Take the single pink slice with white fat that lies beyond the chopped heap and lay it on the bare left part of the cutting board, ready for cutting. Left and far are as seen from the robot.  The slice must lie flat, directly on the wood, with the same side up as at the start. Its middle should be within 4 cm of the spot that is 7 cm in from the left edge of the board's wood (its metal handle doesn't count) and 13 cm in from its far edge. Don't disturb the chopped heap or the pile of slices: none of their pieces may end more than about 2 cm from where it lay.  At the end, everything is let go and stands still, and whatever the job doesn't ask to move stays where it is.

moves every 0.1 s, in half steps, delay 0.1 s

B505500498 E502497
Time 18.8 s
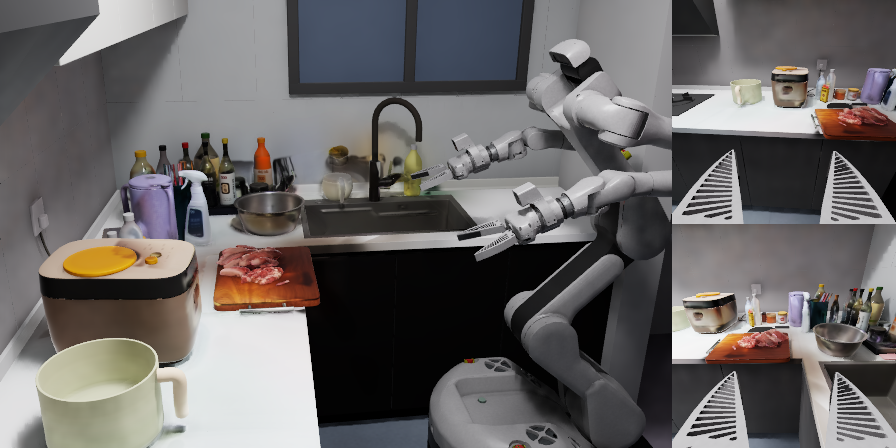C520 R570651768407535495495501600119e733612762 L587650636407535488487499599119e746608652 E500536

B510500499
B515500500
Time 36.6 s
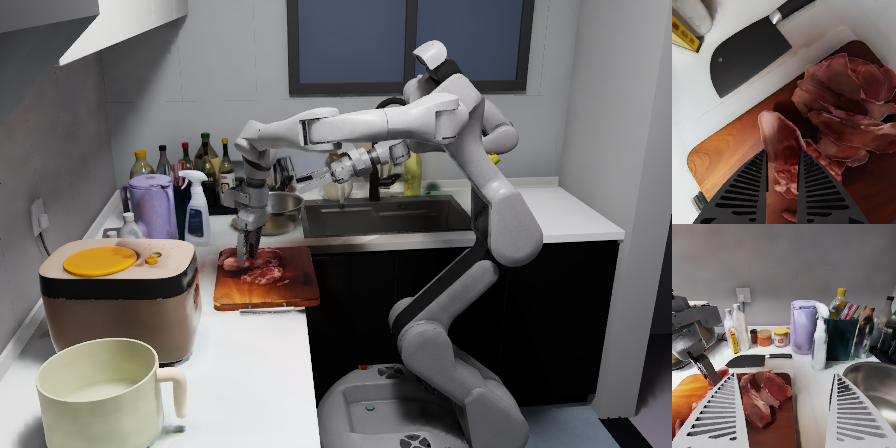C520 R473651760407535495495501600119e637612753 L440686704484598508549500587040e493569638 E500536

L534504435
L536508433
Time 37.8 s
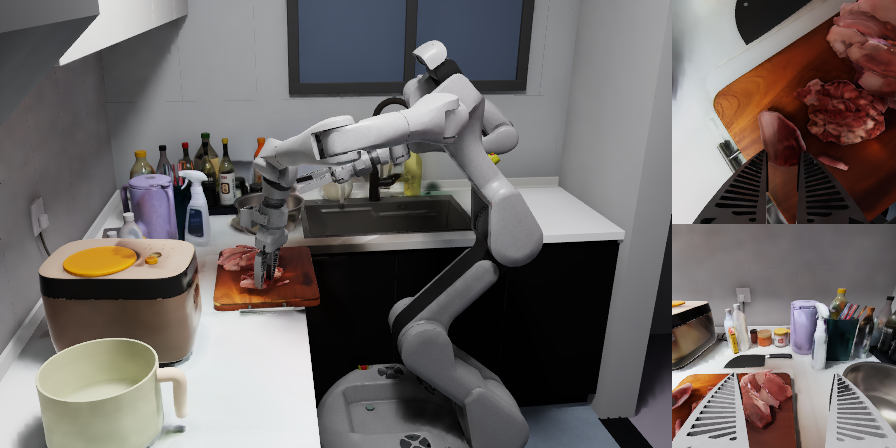C520 R473651760407535495495501600119e637612753 L454694680485598509548500588040e501569612 E500536

L492508499
L494510499
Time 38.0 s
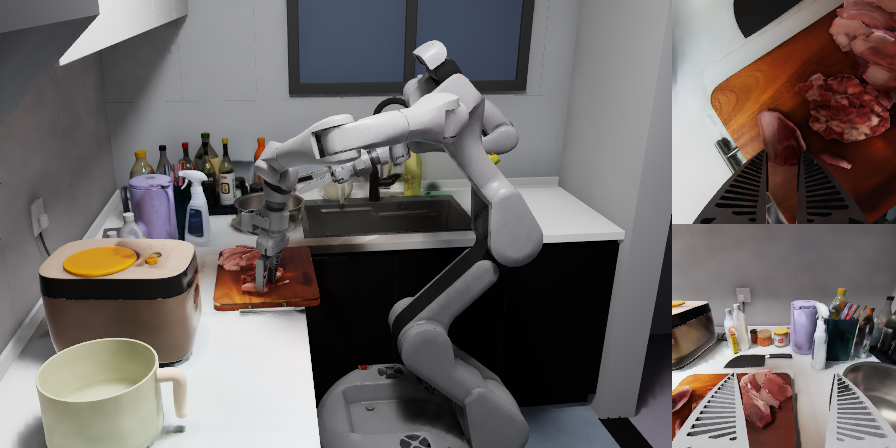C520 R473651760407535495495501600119e637612753 L454695680485598509548500588040e500569612 E500536

L498514498
L500516496
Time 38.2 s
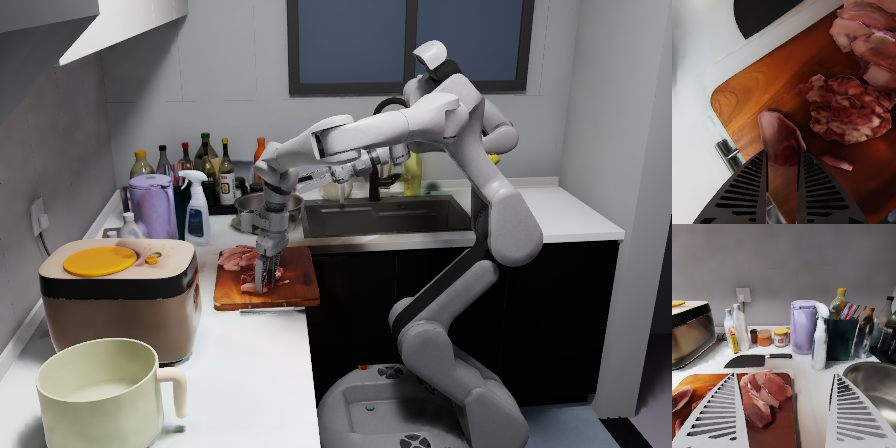C520 R473651760407535495495501600119e637612753 L454696680484598509548500587040e500569612 E500536

L498512498
L498508500
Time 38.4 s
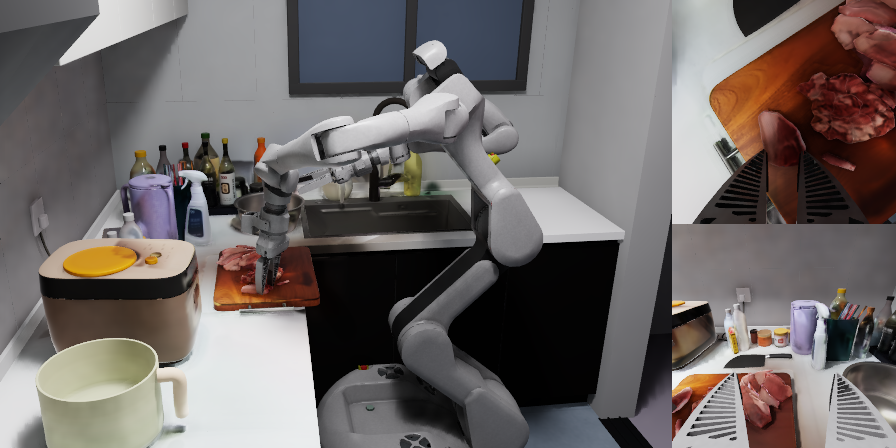C520 R473651760407535495495501600119e637612753 L455697679485598509548500588040e500570612 E500536

L496504500
L496504500
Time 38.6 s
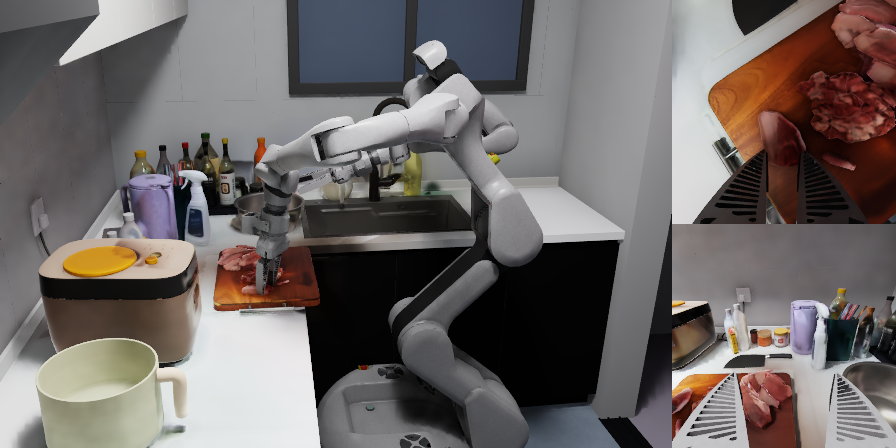C520 R473651760407535495495501600119e637612753 L455697679485598509548500588040e500570612 E500536

L496504500
hold
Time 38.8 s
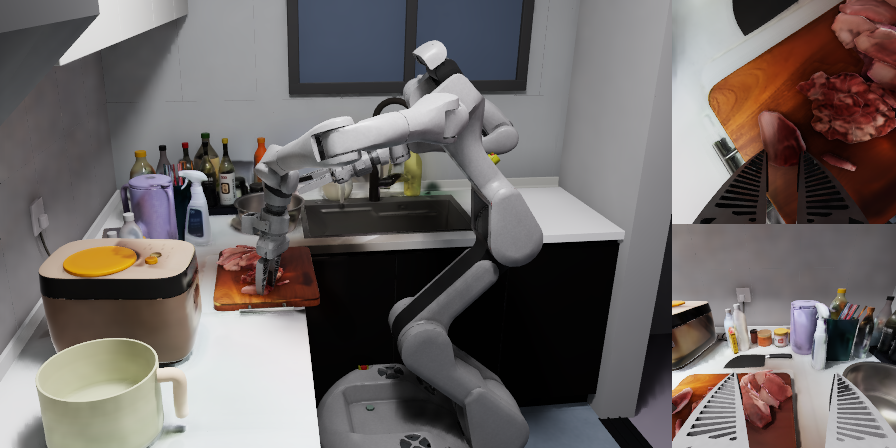C520 R473651760407535495495501600119e637612753 L454697679484598509548500588040e500570612 E500536

hold
hold
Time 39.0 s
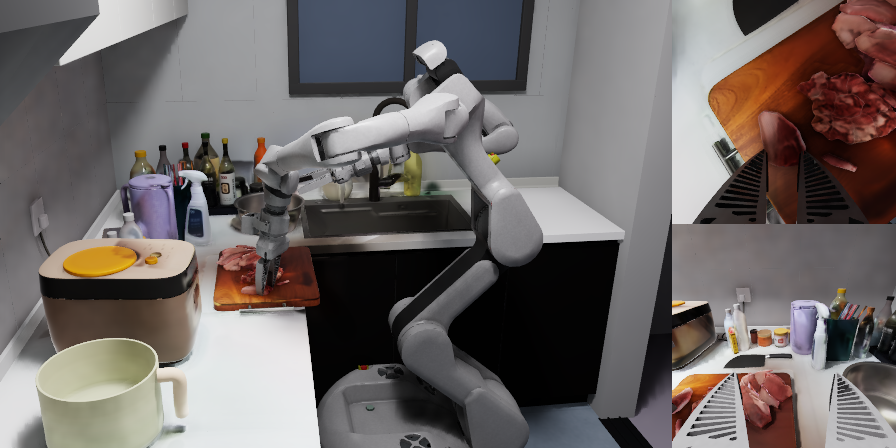C520 R473651760407535495495501600119e637612753 L454697679484598509548500588040e500570612 E500536

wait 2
L500500500500500500520
L500500500500500500520
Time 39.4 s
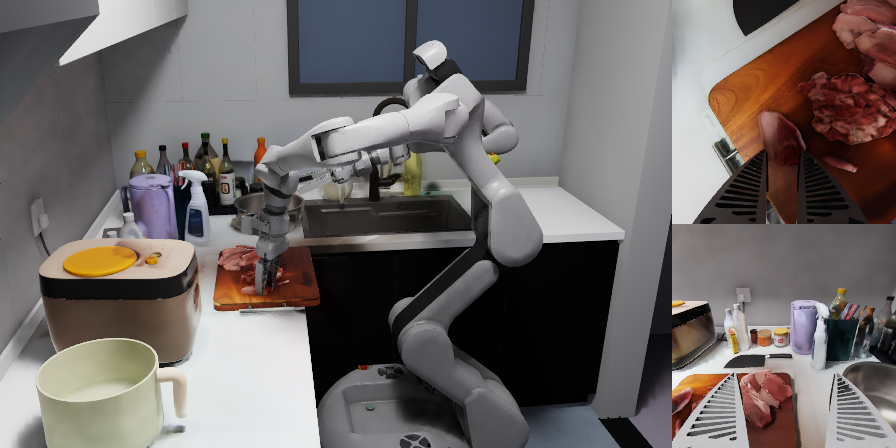C520 R473651760407535495495501600119e637612753 L454697679484598509548500588044e500570612 E500536

L500500500500500500513
hold
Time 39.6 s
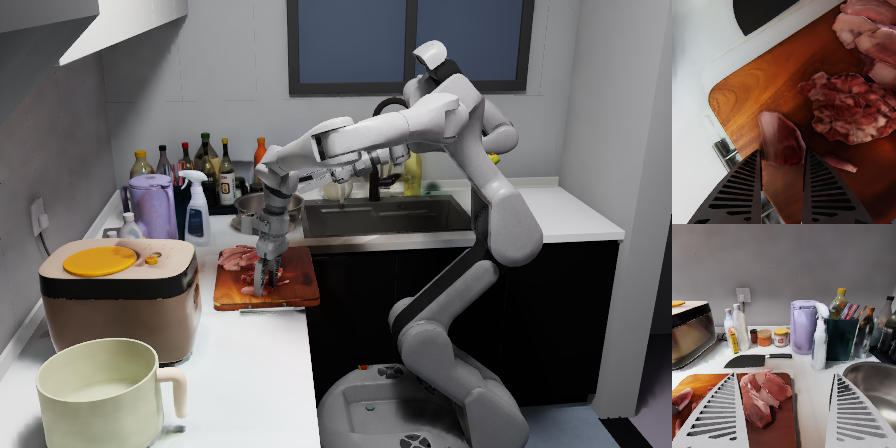C520 R473651760407535495495501600119e637612753 L454697679484598509548500588058e500570612 E500536

hold
hold
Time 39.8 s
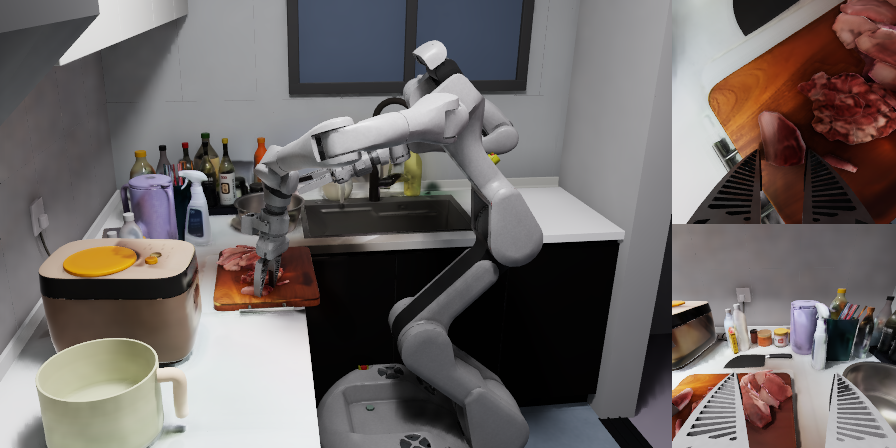C520 R473651760407535495495501600119e637612753 L454697679484598509548500588059e500570612 E500536

hold
L500482500
L500464500
L511432495500500500516
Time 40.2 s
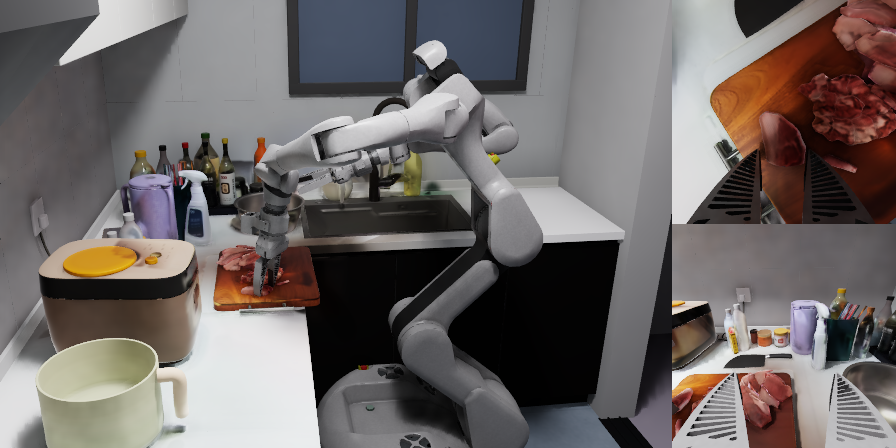C520 R473651760407535495495501600119e637612753 L454696679484598509548500588059e501569612 E500536

L519412490500502500516
L519396488500502500524
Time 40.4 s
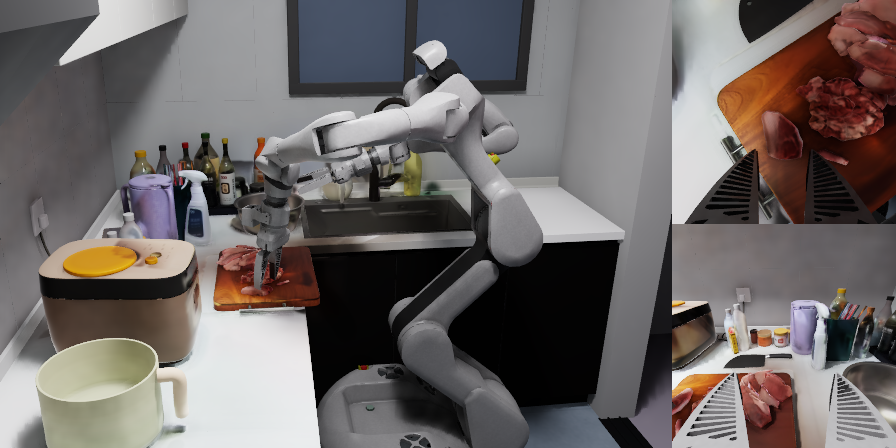C520 R473651760407535495495501600119e637612753 L455689679484598509548500588069e502565610 E500536

L517388488500500500517
L507428493500500500510
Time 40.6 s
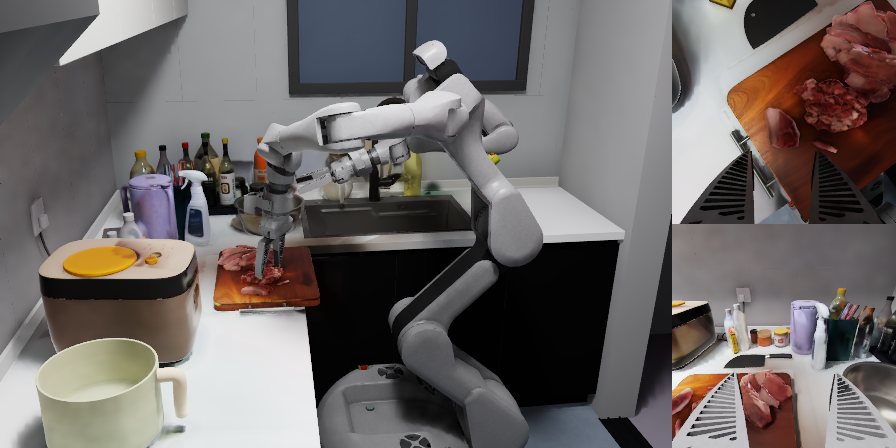C520 R473651760407535495495501600119e637612753 L457679678485598509548500588084e504559607 E500536

L500470496
L504494498
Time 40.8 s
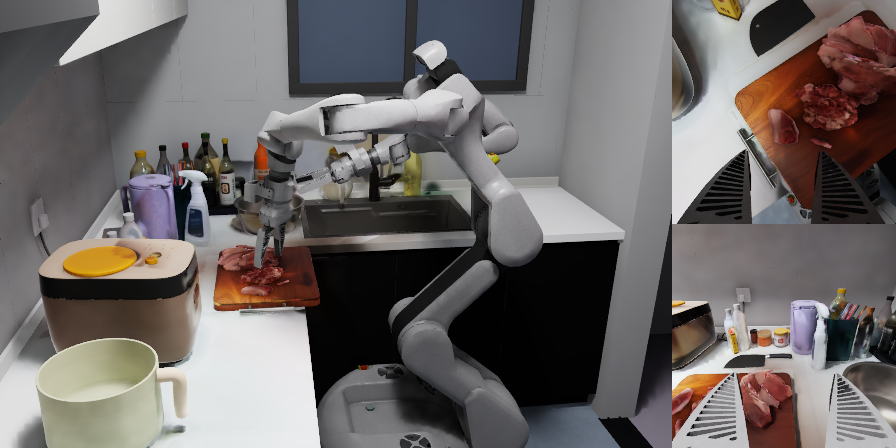C520 R473651760407535495495501600119e637612753 L457673677484598509548500588089e506556606 E500536

L504498500
L504498500
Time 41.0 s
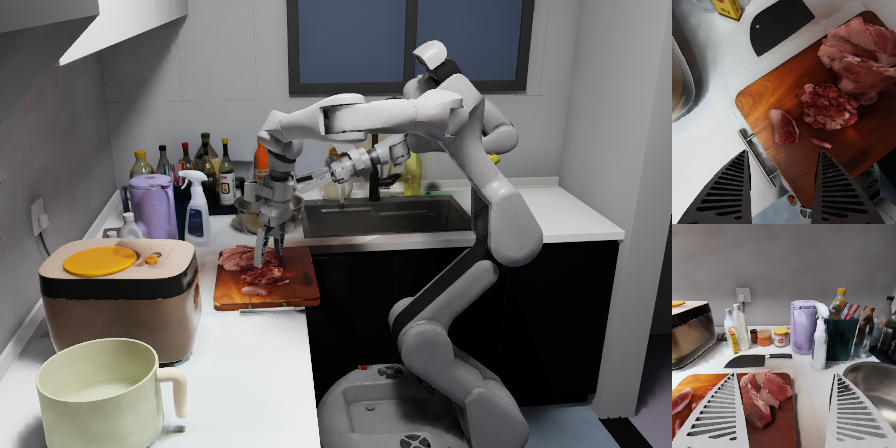C520 R473651760407535495495501600119e637612753 L458673677484598509548500588089e506555606 E500536

L504498498
hold
hold
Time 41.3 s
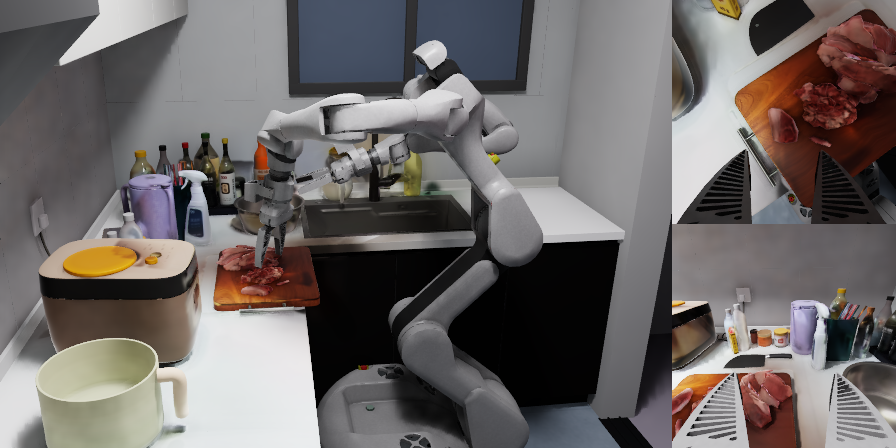C520 R473651760407535495495501600119e637612753 L458673677484598509548500588089e506555606 E500536

hold
hold
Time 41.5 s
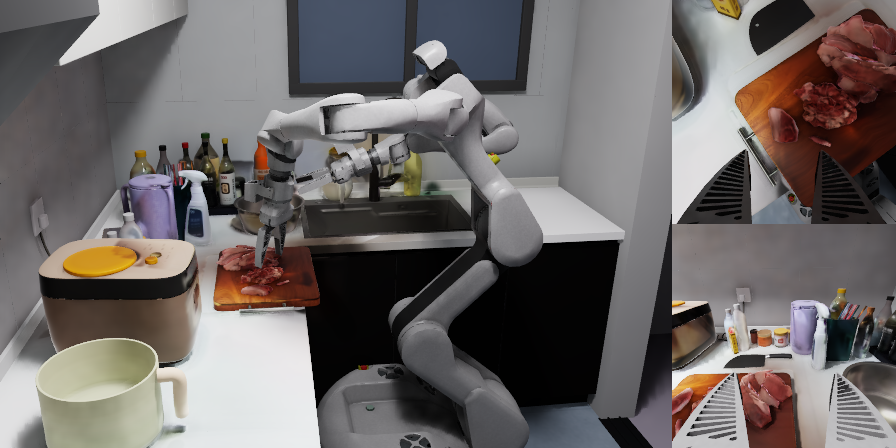C520 R473651760407535495495501600119e637612753 L458673677485598509548500588089e506555606 E500536

hold
hold
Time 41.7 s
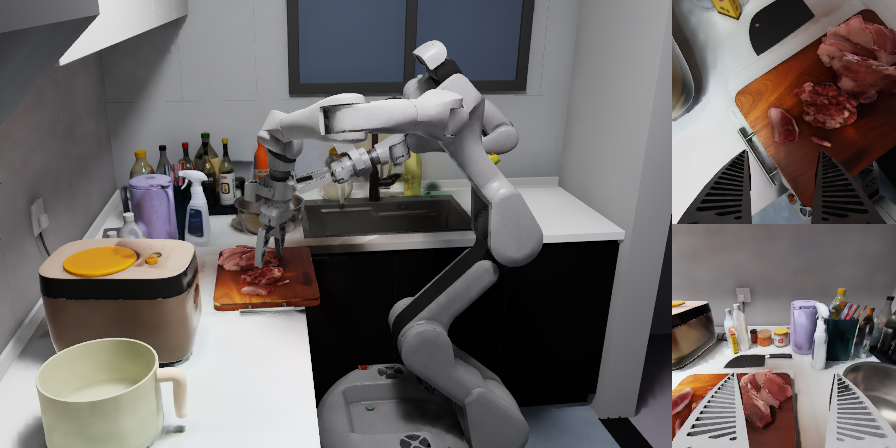C520 R473651760407535495495501600119e637612753 L458673677485598509548500588089e506555606 E500536

hold
hold
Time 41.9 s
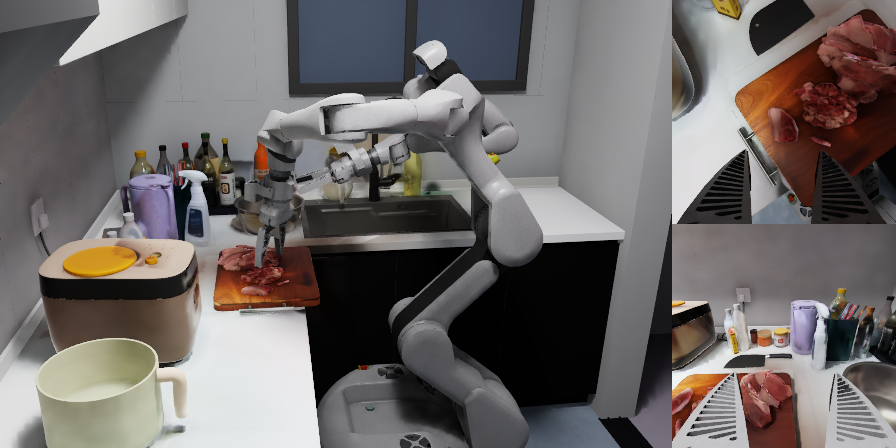C520 R473651760407535495495501600119e637612753 L458673677485598509548500588089e506555606 E500536

hold
hold
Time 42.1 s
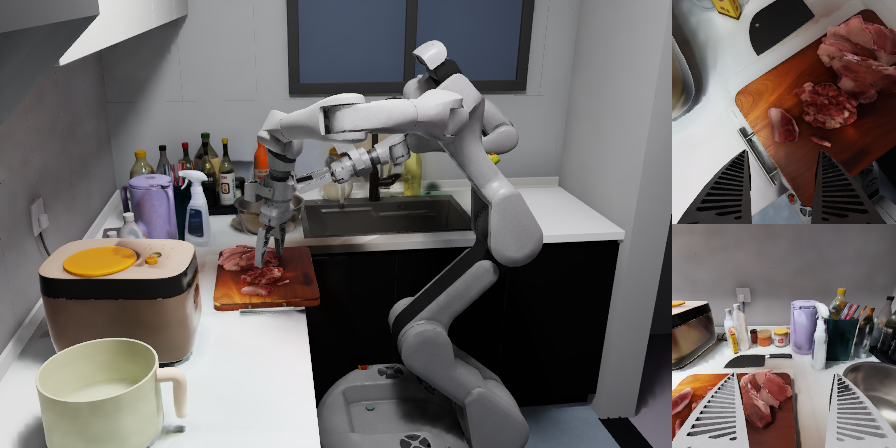C520 R473651760407535495495501600119e637612753 L458673677485598509548500588089e506555606 E500536

hold
hold
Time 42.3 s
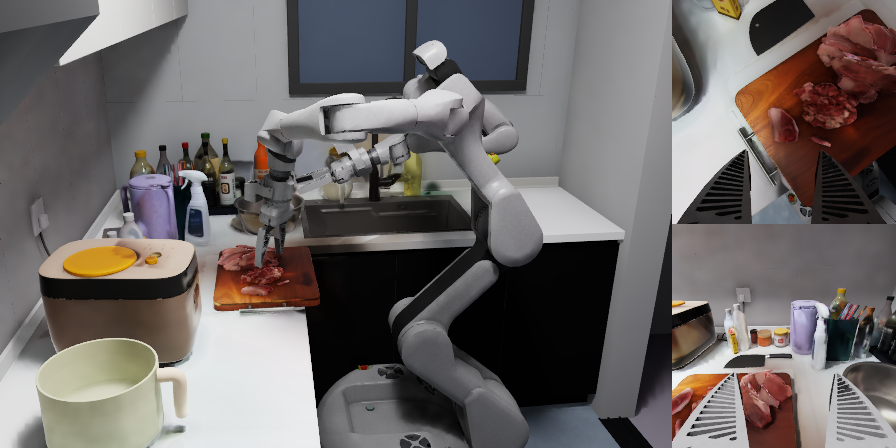C520 R473651760407535495495501600119e637612753 L458673677485598509548500588089e506555606 E500536

hold
hold
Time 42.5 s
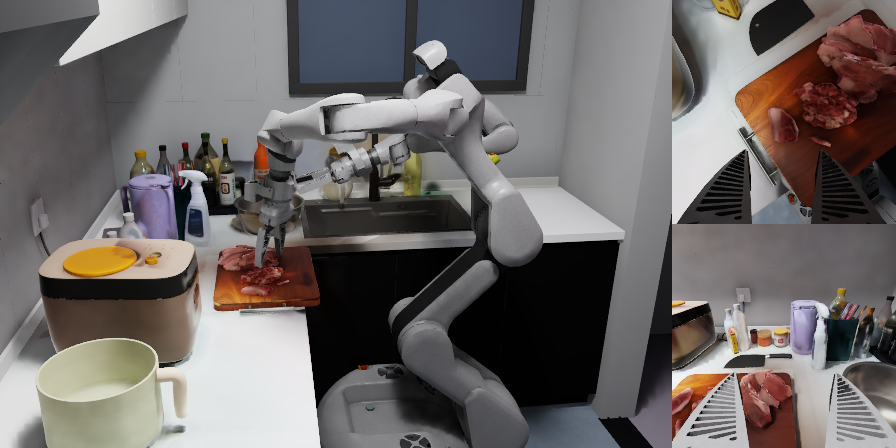C520 R473651760407535495495501600119e637612753 L458673677485598509548500588089e506555606 E500536

done
